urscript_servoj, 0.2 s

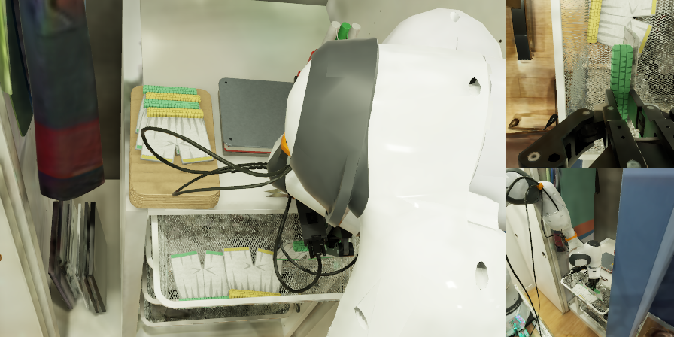R joints 3 21 -21 -142 22 161 51, 425 -168 14, -3 1 -100, 100 4 -3, 17. Camera -10 184 885, 55 -22 -81, -9 -98 20
servoj([0.0538, 0.3734, -0.3668, -2.4844, 0.3902, 2.8136, 0.8869])
rq_move(205)

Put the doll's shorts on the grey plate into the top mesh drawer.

servoj([0.0246, 0.4144, -0.3337, -2.4587, 0.4255, 2.8550, 0.8624])
rq_move(255)
